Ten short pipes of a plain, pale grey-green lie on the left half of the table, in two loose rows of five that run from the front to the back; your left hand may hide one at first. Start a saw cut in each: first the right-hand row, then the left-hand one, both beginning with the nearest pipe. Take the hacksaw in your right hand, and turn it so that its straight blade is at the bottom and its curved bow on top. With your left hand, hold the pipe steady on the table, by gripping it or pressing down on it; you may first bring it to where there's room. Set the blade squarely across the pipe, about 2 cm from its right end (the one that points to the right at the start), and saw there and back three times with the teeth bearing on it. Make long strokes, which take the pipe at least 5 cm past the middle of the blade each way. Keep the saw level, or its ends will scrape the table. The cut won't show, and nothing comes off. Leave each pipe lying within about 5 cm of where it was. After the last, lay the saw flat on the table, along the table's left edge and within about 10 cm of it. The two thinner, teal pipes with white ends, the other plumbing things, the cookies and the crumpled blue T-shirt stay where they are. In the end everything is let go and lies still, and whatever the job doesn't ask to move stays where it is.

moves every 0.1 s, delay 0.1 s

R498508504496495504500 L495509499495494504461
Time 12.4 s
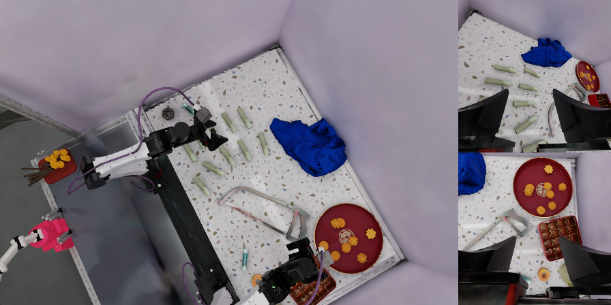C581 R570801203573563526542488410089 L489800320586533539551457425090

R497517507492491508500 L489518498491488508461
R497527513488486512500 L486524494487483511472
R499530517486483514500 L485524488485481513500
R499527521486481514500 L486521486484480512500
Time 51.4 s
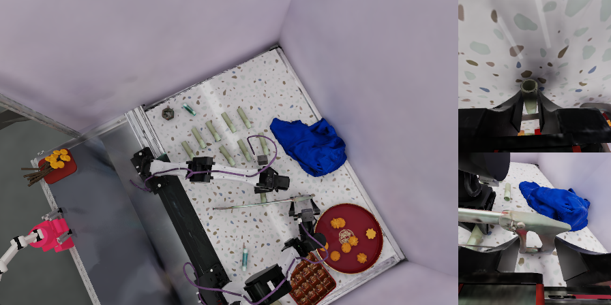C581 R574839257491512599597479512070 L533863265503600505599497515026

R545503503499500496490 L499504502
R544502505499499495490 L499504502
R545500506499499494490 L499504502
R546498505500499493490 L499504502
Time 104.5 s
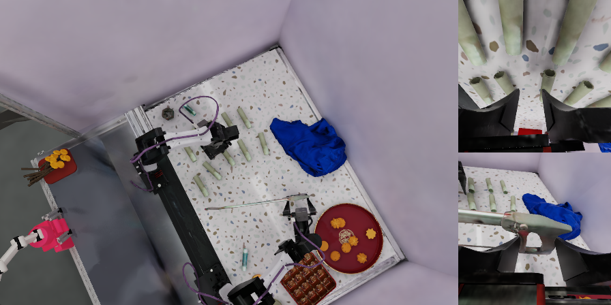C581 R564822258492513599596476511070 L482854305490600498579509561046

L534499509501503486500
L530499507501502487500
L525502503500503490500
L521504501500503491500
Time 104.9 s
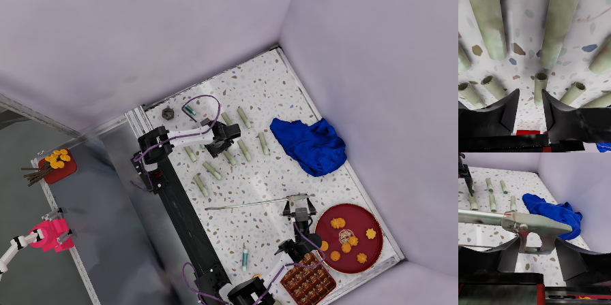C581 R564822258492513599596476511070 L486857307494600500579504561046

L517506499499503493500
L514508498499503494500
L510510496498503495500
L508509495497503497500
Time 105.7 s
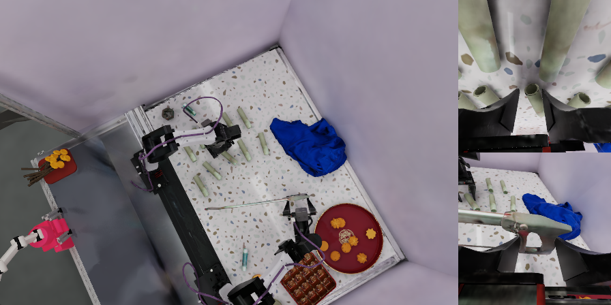C581 R564822258492513599596476511070 L485863308493600500579506561046

L514494497498503493500
L514494497498503493500
L514495497498503493500
L514495497498503493500
L514494497498503493500
L514495497498503493500
L514495497498503493500
L509489494495497498512
L504484491492491503512
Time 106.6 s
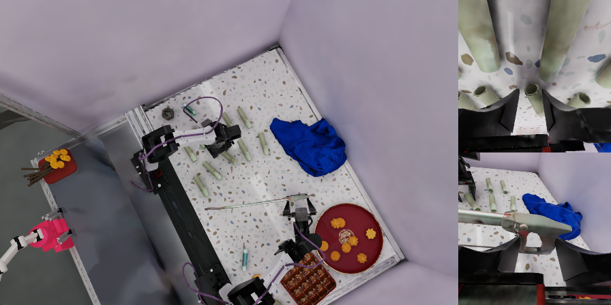C581 R564822258492513599596476511070 L485863308492600500579506561048

L506475492489485505509
L512468495488480506500
L522466499490482500500
L529467502492485496500
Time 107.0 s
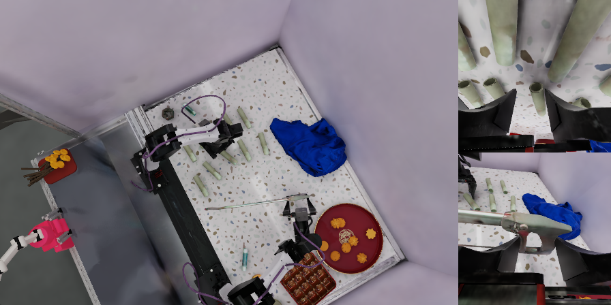C581 R564822258492513599596476511070 L483859308482598494570517569058

L525475498494491494500
L522482496495494493500
L518486495495496493500
L518487495496497492500
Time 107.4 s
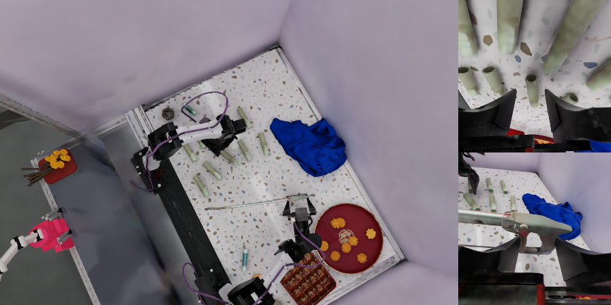C581 R564822258492513599596476511070 L486855309480598490564521574058

L519487496496498491500
L520487496496498491500
L519488497497498491500
L515490498498499493500
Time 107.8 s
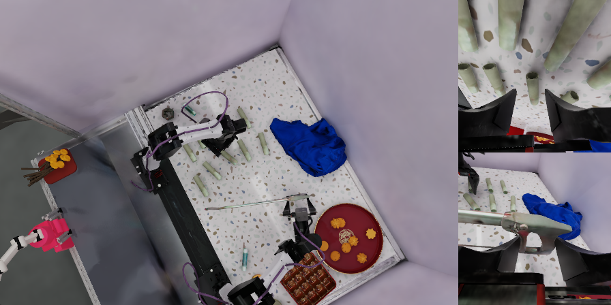C581 R564822258492513599596476511070 L487854308482598488563521574058

L509494499499499495500
L506496500500500497500
L505497501
L503497502
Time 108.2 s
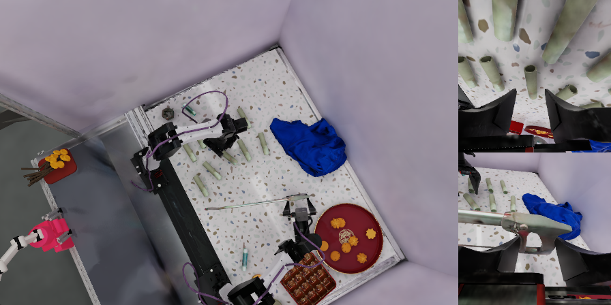C581 R564822258492513599596476511070 L489853307486598485563521575058

L502498502
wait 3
L500505500499500499500
L501511498497500500500
L500516498
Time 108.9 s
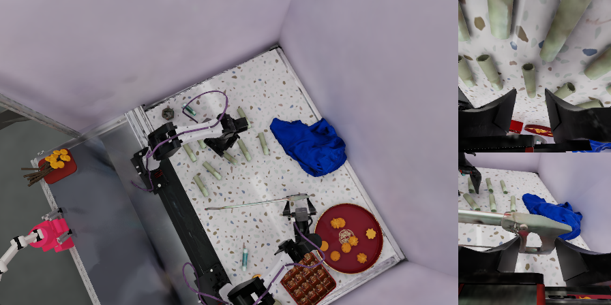C581 R564822258492513599596476511070 L491853308488598486563519575058

L497520496498500501500
L494522496
L491524494498500504500
L490523494497500504500
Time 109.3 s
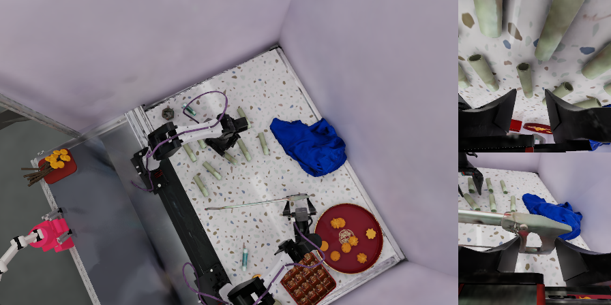C581 R564822258492513599596476511070 L492854308491599486564517575058

L490523493497500504500
L488523492497500506500
L487522492497501506500
L488519493497500506500
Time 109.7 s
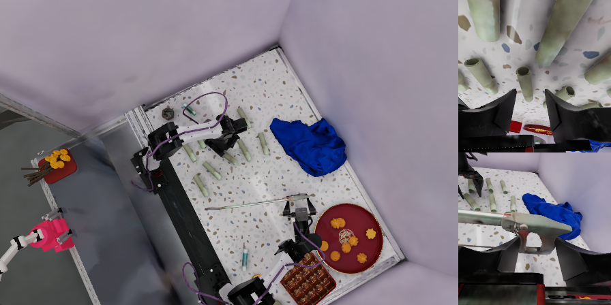C581 R564822258492513599596476511070 L492857308491599486564516575058

L487519493497500506500
L488517493497500506500
L489516493497500506500
L489515494497500506500
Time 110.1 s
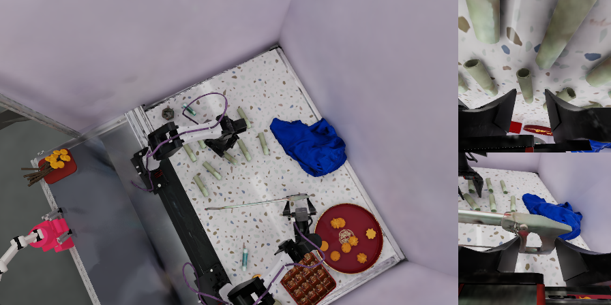C581 R564822258492513599596476511070 L491858308491599486564517575058

L489515494497500506500
L490514494497500506500
L493509496498500504500
L497503498
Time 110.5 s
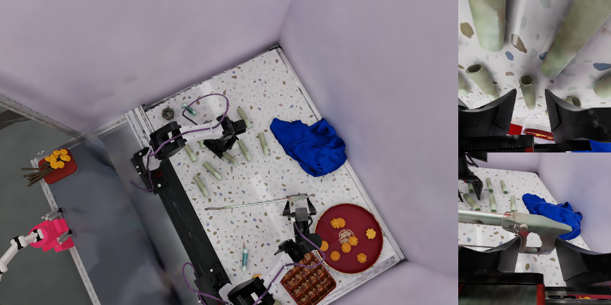C581 R564822258492513599596476511070 L489861307487598484563521575058

hold
hold
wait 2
L499500499500500500460
L498500499500501500460
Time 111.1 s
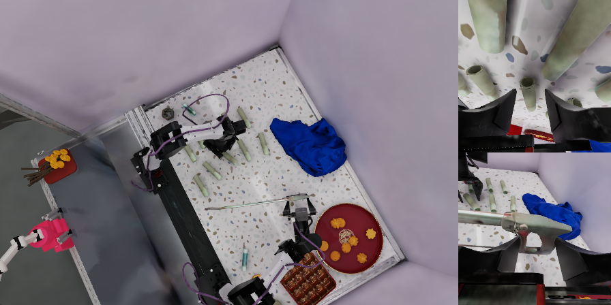C581 R564822258492513599596476511070 L489862307486598483563522575053

L499500499500501500460
L501499500500501499475
L501499500500501499476
L501499500500501499476
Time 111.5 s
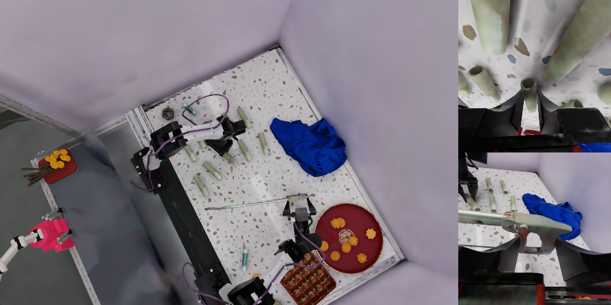C581 R564822258492513599596476511070 L488862306485597483562522575025

L497490499499501501490
L494482499499501504490
L497469501499501503490
L504457503
L520455501503506495490
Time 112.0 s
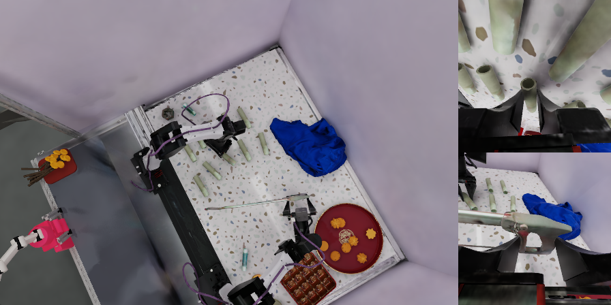C581 R564822258492513599596476511070 L487859306482597482561526575025

L529459495505511491490
L532470485506516489490
L535477477507520488490
L535483475507521488490
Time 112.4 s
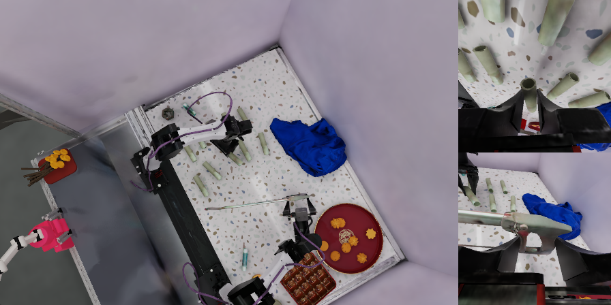C581 R564822258492513599596476511070 L495850303488598485569519570025

L538485477508521488490
L541488479508520487490
L542491479509520488490
L542494478509520488490
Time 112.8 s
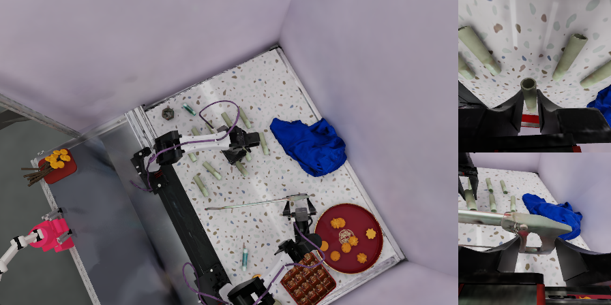C581 R564822258492513599596476511070 L504846294495599491582509556025

L542493478509520488490
L543492478509521487490
L544490478508520486490
L545490478508520486490
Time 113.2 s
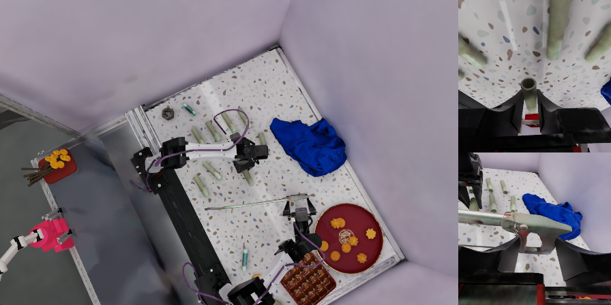C581 R564822258492513599596476511070 L513846285502600496592500540025

L545491477508520486490
L542496475508519488490
L537502474507518490490
L529511476505512496490
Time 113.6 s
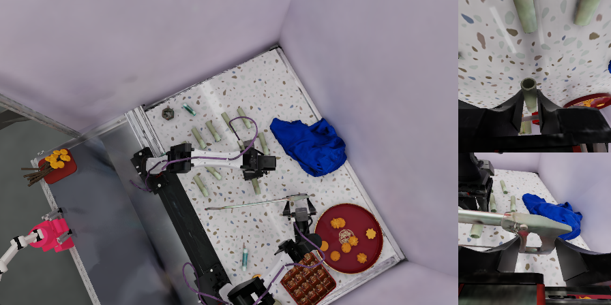C581 R564822258492513599596476511070 L523845277510600499597491523025

L523518478503507502490
L521522484502503504490
L517524488502502504490
R500505501500500498490 L511522491501501504490
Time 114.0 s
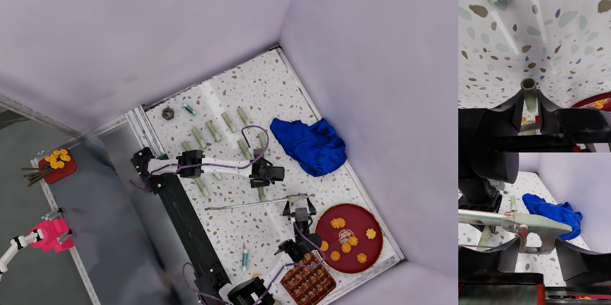C581 R564822258492513599596476511070 L530853270507600500599493515025

R501511502501499496490 L509518493501501502490
R501518501501499496490 L509512494501500501490
R502523501501499495490 L508509494
R503525501500499496490 L508504494500500499490
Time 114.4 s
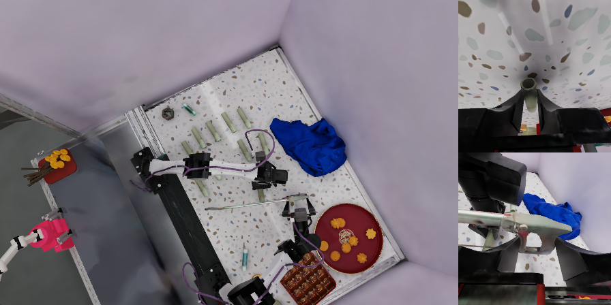C581 R564823257492513599596474511070 L531861268501600500599499514025

R502526502 L508502495
R502524501 L508502495
R502521501 L508503496
R502520501 L508504496
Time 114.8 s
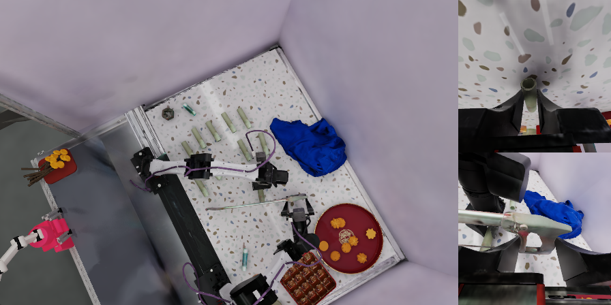C581 R564827257492513599596473511070 L531862268500600500599500514025

R501521501499499499490 L508504496
R500521501 L508504496
R500521501498499501490 L508504496
R500519501 L508504496
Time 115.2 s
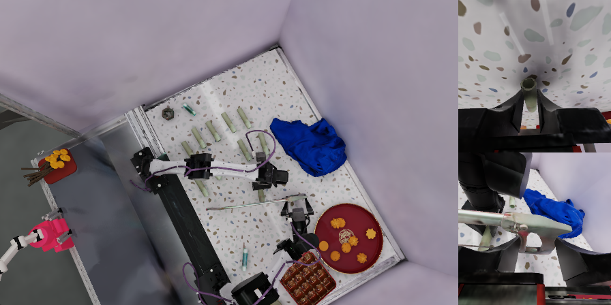C581 R564829257492513599595472511070 L531862268500600500599500514025

R501517501 L508504496
R501515500 L506503496
R501515500 L504503498
R501515501 L502503499
